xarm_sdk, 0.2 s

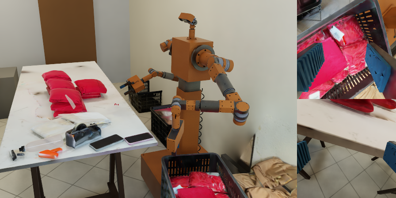R 379 -397 11, 92 -1 -38, 10 -96 27, 88. L 344 513 -49, -17 -29 -94, -65 -69 33, 49. Camera 950 1736 739, -32 -88 -34, -94 35 0
right.set_servo_cartesian([379.2, -396.5, 11.1, 144.5, -62.0, 38.3])
right.set_gripper_position(850)
left.set_servo_cartesian([344.1, 513.4, -48.9, 160.9, -4.3, -41.7])
left.set_gripper_position(478)

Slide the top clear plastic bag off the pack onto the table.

right.set_servo_cartesian([379.2, -396.4, 11.0, 144.6, -62.1, 38.3])
left.set_servo_cartesian([363.6, 471.6, 0.6, 166.9, -5.2, -48.7])
left.set_gripper_position(483)
